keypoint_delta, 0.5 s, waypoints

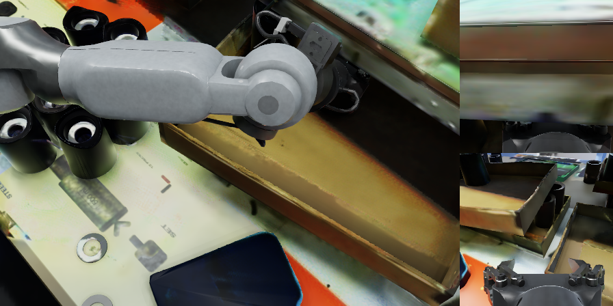R 305 632 19, 21 61 76, 96 3 -29, 89. L 219 556 486, 59 51 62, 72 0 -69, 19. Camera 816, 0 87 50, 100 0 0

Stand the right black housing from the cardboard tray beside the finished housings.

L485489485486501513513501487
